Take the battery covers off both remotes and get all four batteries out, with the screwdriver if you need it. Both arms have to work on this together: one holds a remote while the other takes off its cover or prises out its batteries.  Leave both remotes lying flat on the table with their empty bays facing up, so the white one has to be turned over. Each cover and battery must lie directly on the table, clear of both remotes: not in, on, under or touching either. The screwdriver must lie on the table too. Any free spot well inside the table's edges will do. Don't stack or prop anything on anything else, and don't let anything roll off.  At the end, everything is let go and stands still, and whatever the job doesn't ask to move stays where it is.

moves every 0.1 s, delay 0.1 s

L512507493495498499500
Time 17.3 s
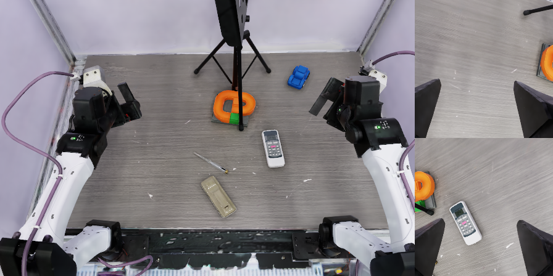C560 R580679378515563577589525462087 L433681388503546589596473511088

L523514485489497499500
L529518481486496498500
L530518479484493498500
L526514480484490498500
L524508482486489498500
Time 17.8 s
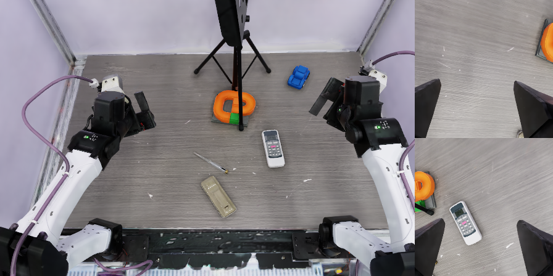C560 R580679378515563577589525462087 L446690382504561579596475515088

L525508481486489498500
L524510480485488498500
L524510480485489498500
L525511479485489498500
L525512478484488499500
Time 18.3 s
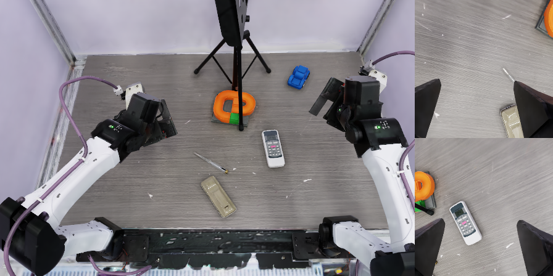C560 R580679378515563577589525462087 L458697374501576565594477526088

L524510479485489499500
L526511479485489499495
L526512478485489499495
L526510478485490499500
L528511477484490499500
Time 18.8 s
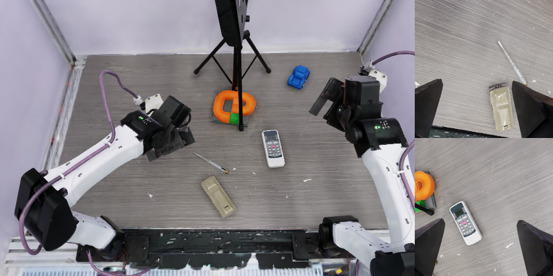C560 R580679378515563577589525462087 L470704366497588548591483537083

L530512475483491498500
L530511476484492498500
L531512474483492497500
L531512474483492498500
L530510475483492498500
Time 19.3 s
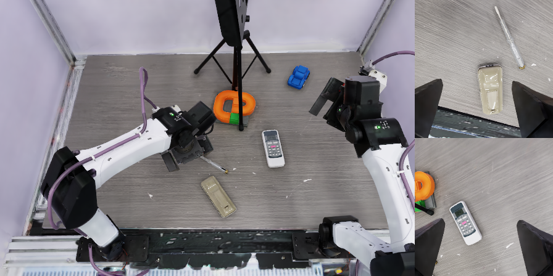C560 R580679378515563577589525462087 L482711359496595530588489546083

L522506480487494498500
L517503482488494499500
L514501484490495499500
L515501486491496500500
L513502486491497500500
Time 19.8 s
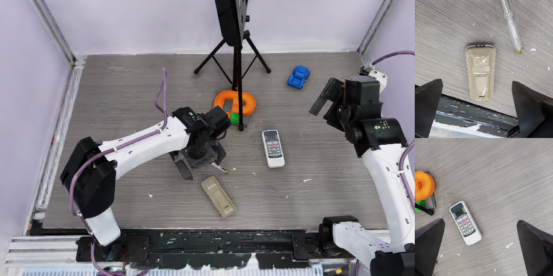C560 R580679378515563577589525462087 L491715354498598518585492552083

L510501487492497501500
L508499489493497501500
L508498490494498501500
L507498490494498501500
L507499490494498501500
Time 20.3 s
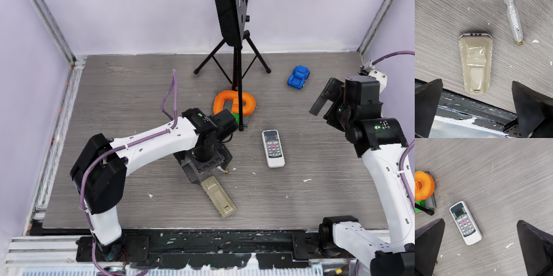C560 R580679378515563577589525462087 L494717351498599511584495554083

L505498491494498501500
L503497493496499501500
L501496494497499501500
L500495495497499502500
L500495495498499502500
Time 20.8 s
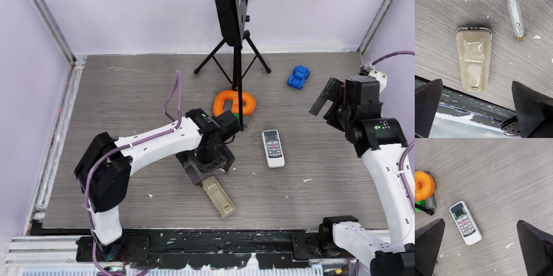C560 R580679378515563577589525462087 L496718350499600509583496556083

L500495495
L499496496
L498498497
L498499499
L499500499
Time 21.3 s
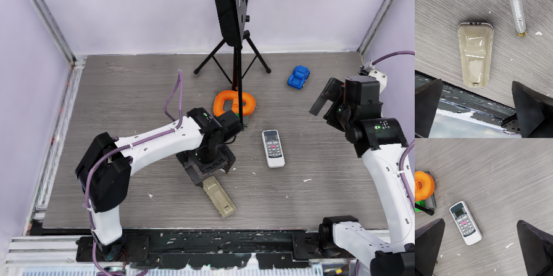C560 R580679378515563577589525462087 L496717349497600507583498556083

hold
hold
hold
L501515499500501499493
L502527497500502499493
L502536496500502500495
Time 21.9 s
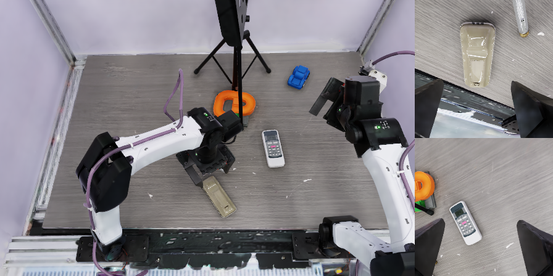C560 R580679378515563577589525462087 L496718349498600507583498556077

L501539496
L503534499
L503528501
L503523501
L502518500
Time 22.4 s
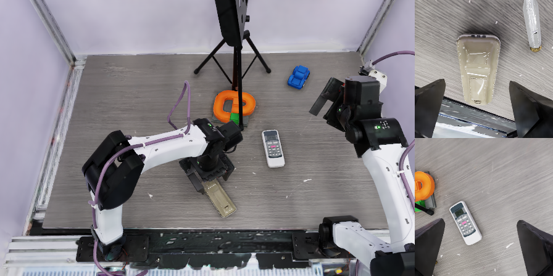C560 R580679378515563576589525462087 L496728348496600506583500555077

L501517500
L500517499
L499518499
L498519498
L498518498
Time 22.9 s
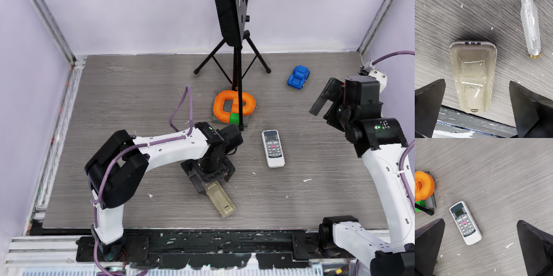C560 R580679378515563576589525462087 L497732348497600507583499555077

L498514498
L498511498
L497509498
L497509498
L496509498
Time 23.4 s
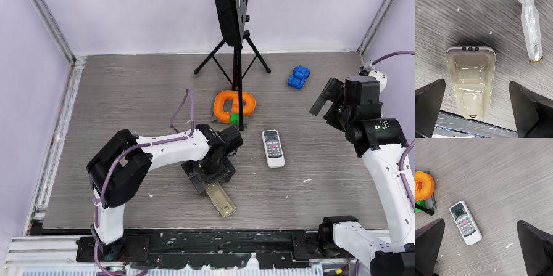C560 R580679378515563576589525462087 L497734348498600507583498555077

L497506498
L499504499500501500460
L500501500500501499460
L500501500500500500465
L499500500500500500482
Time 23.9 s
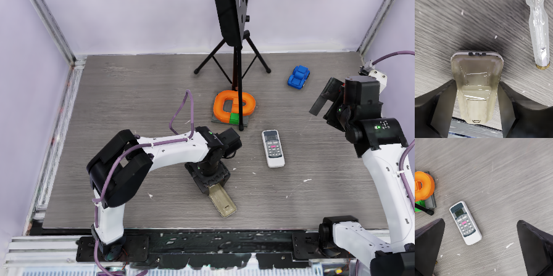C560 R580679378515563576589525462087 L496735347497600507583499555049

L499500500500500500482
L499500500500501500482
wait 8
R491512499500496498500 L495486502500498500490
R483523497501491495500 L492471504500495500490
R479529496501489494500 L491462506500494500490
R477527498504488492500 L484463511500489499490
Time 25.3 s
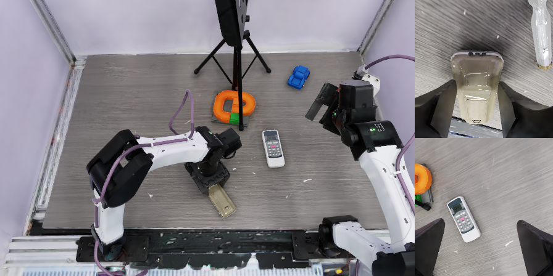C560 R576688376511566574592522468087 L495734346495600505583501555049

R478522502508488492500 L482466520502483498490
R480518504508489492500 L481473523503481497490
R479520504508489492495 L479480522502479498490
R478519506509489492495 L477485520501479498490
R479518506509489493500 L476488517501480499490
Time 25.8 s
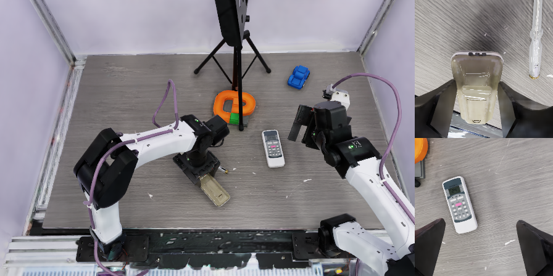C560 R566700374503565576598514484083 L487729353495600505572500570049

R479520505509489493500 L474488517501479499490
R478519506509489493500 L475487518501479499490
R478518506509489493500 L477487517502480499490
R477521506508489493500 L476487518502479499490
R476523506508489493500 L474488518501478499490
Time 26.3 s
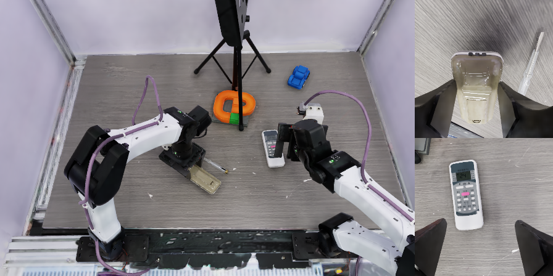C560 R557712372495563577600505501083 L478729359494600504554500584049

R477521506508489494500 L476488517501480499490
R484510507507493496500 L472488520501477499490
R493497510508497499500 L469488521501475499490
R497490511508500500500 L466488523501473499490
R499492508506501500500 L464488524501471499490
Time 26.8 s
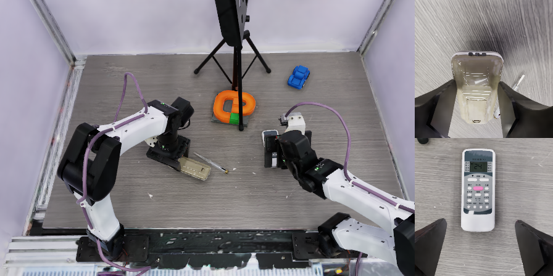C560 R552719372491561579599500512083 L467729367493600502530500595049

R500494506504501500500 L464488524501471499490
R500496504503501499500 L465489524501471499490
R500497503 L465489525501471499490
R500498502 L468489526501472499490
L478489521501478499490
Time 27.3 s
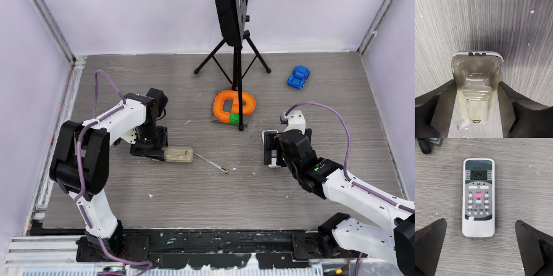C560 R552718373491558581599500511083 L453729374492600500497500600049

L484495520501482499490
L488499517501485499490
L488502517501486499490
L489501518502487499490
L494502517503490499490
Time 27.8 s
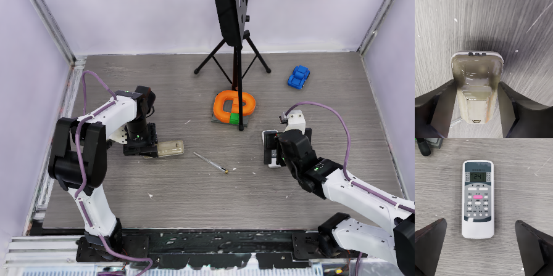C560 R552717373492558581599499510083 L447732377492600497481502598049

L498502515504493499490
L500502513504495499490
L500504511503496499490
L499506507502496499490
L499508505501496499490
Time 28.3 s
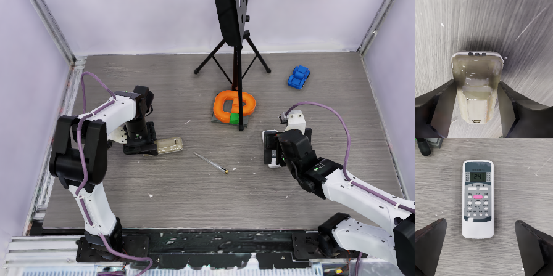C560 R552717373492558581599499510083 L447734379492600499479499598049

L499505505501496499490
L499501506501496499490
L498500505501497500490
L498500505500497500490
L498500505500497500490
L498500505500497500490
L498500505500497500490
L498500505500497500490
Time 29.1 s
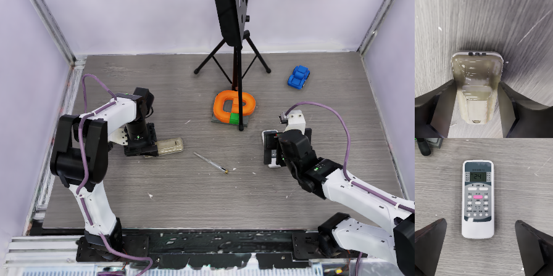C560 R552717373492558581599499510083 L447735379493600499478499597049

L498500505
L498500504
L498500504
L499500504
L498500504
L498500504
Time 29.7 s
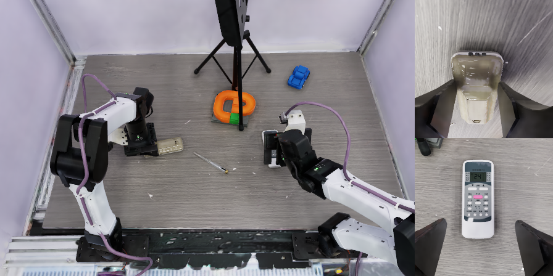C560 R552718373492558581599499510083 L447735379493600499477499597049

L499500504
L499500504
R497513504500500501493 L498500504501499500532
R496523507500500501493 L498500504501499500532
R494528509501500501495 L499500504501499500527
R494523509503500502500 L500496503
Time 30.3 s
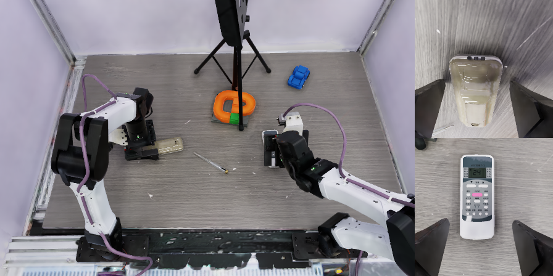C560 R552725373494562578599496511076 L446737380493600498475500597079

R493511511506500504500 L501495503
R493505512507500505500 L501495502
R494503510506500504500 L501495502
R495501509505500504500 L501495502
R496501507505500503500 L501495502
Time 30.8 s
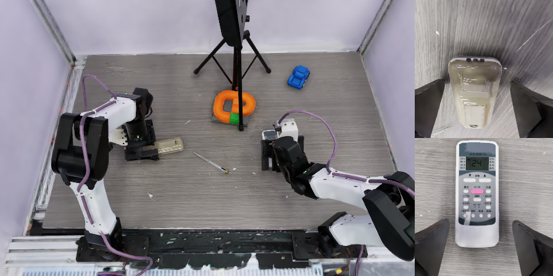C560 R551732374493562579599497511076 L446737380493600498475500597079

R497502506505500503500 L501495502
R498504505504500503500 L501495502
R498505504503500502500 L501495502
R497501505504500503500 L501496501
R497498505504500503500 L501497501
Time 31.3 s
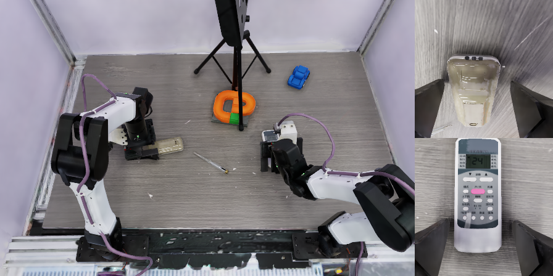C560 R551735375493561579599498511076 L446736380493600499475499597079

R498496505504500503500
R498496504503500502500
R498497503
R499497503
R499498502
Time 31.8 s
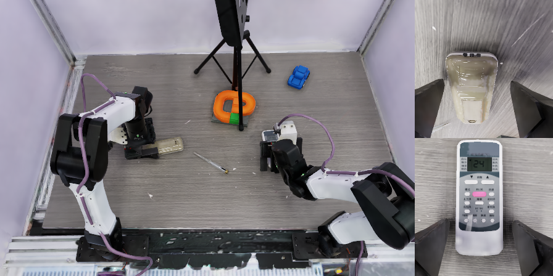C560 R550734375492559580599499510076 L446735381493600500475499597079

R500499502501500501460
R500499501501500501460
R500500500500500500471
R500500500500499500482
R500500500500500500481
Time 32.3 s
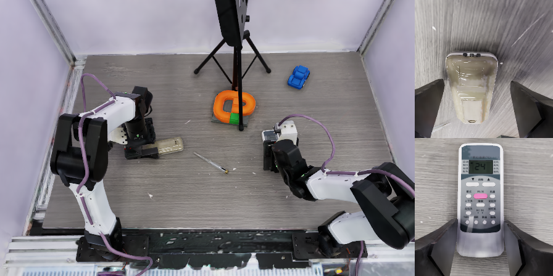C560 R550734376492558581599500511054 L446735381493600500475499597079

R501500500500500500481
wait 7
R499479500502498499490 L501480498501502499500
R497459500503497497490 L503459498503504498500
R494453500509492494490 L509454497508509494500
R490454504514489491490 L514458496513513490500
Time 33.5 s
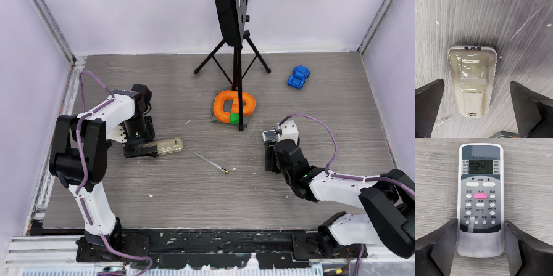C560 R550727375489556582599499514054 L446728382494600503476495597079

R489470502515487488490 L518475491513517487500
R492481501515487485490 L521490488512519486500
R493482503518487485490 L523499490513521485500
R492477506522487487490 L525498495516521484500
R489471508524486489490 L527493499518521483500
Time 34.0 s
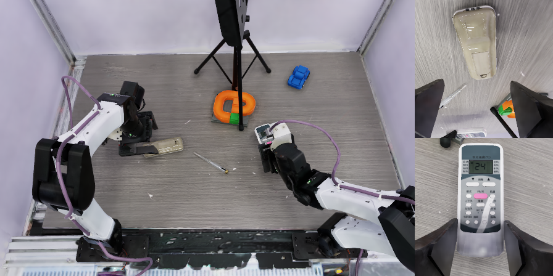C560 R545723373479547586592481533054 L451720377509598518493483598079

R488468509525486490490 L527489502520521483500
R486467509525486490490 L527488503520522482500
R484467508525485491490 L526489502520522482500
R482468507525484491490 L525489501521522482500
R482470506524483491490 L526488501521521482500
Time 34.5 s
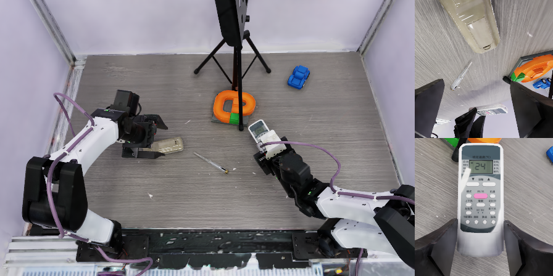C560 R542718374469530590581459542054 L458717376530590532509464593079

R482470505524483491490 L526486500522522482500
R480468504524482492490 L526484501523522482500
R481467504525482492490 L525483501523522482500
R481467503525482492490 L525483500523522481500
R482466503525482492490 L526481499524522481500
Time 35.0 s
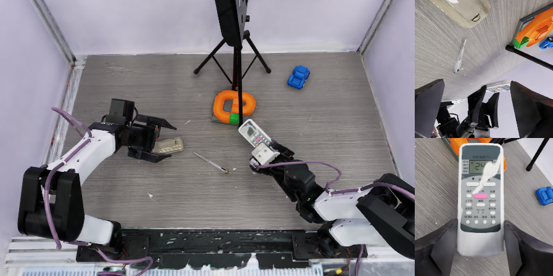C560 R537714374453518586563439548054 L465714376552576539520445581079

R483466503525482492490 L525481498524522481500
R482466502525482492490 L525479497525523481500
R482467501525482492490 L525478496525523481500
R482469499525481491490 L524479495525523481500
R482469499525481491490 L523482493524523481500
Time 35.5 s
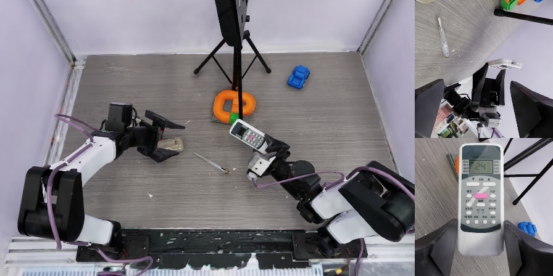C560 R532709374437508577544422544054 L473709376572556540523425562079

R482470498525481491490 L523484492523523482500
R482471497525480491490 L523485490523524482500
R482472497524480491490 L523483489524524482500
R481471498525480491490 L522483487525524481500
R479470498525480491490 L523483484525525481500
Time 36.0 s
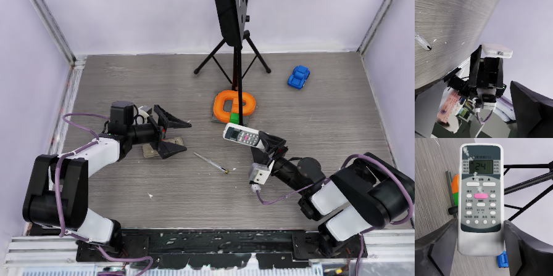C560 R528705373423503563524409534054 L479705377587535534519411542079

R479470500525480491490 L523482482525525482500
R481472500524481491490 L521482482524524482500
R483477500520483491490 L517483481522521484500
R485482499517486492490 L513485482519519486500
R488486499512490494490 L508488483515515489500
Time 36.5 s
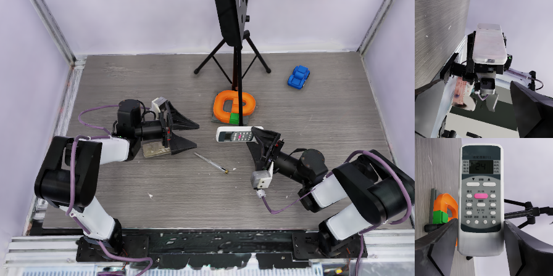C560 R523699372411500546508401515054 L487701376597514520510402519079

R490486500511491495490 L507490483513514491500
R492486502510492496490 L507491484512513491500
R492484504511492496490 L508492484512514491500
R492484504511492495490 L509492484513514491500
R493486503509493496490 L507492486512512492500
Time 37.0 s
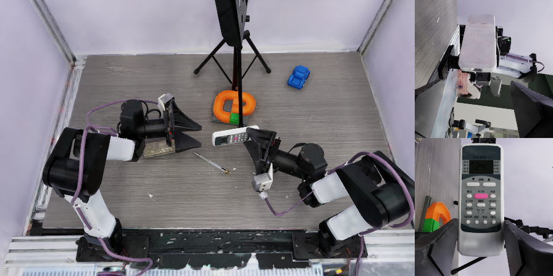C560 R520698371407501537501400506054 L490699374599504511503401510079

R495487503507495498490 L504491488511510494500
R497490503505497499490 L502492490509508496500
R497492504503499500490 L500493491508506497500
R498491505 L500496492507505498500
R498491506 L500497492506505498500
